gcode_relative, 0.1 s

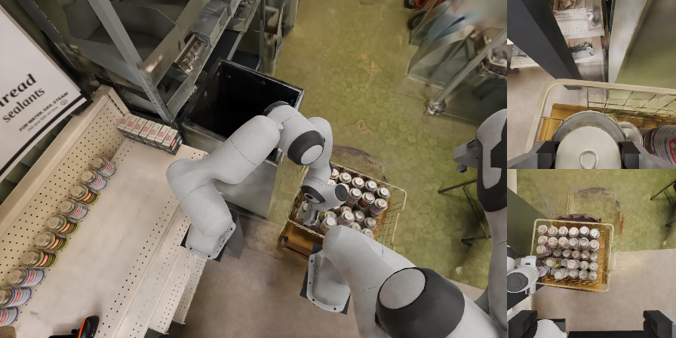R 311 -454 429, 0 0 -100, -1 -100 0, 78. L 244 -116 -151, -6 28 -96, 100 -1 -7, 43. Camera -137 25 1029, 37 14 -92, 36 -93 0

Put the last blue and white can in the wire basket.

T1 G91 G1 X0.0 Y0.0 Z0.0 A0.0 B0.0 C0.0 S77.9
T2 G91 G1 X0.2 Y0.3 Z-5.2 A0.0 B0.0 C0.0 S28.8
